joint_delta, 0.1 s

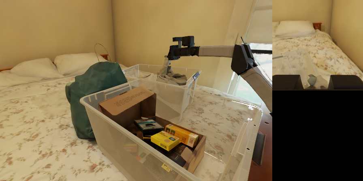R joints -9 140 134 -4 0 0, 696 -112 230, 97 -16 -17, -16 -99 0, 11. Camera 99 747 423, 68 -61 -41, -67 -74 0

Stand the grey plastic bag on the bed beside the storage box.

R496423478507502499489
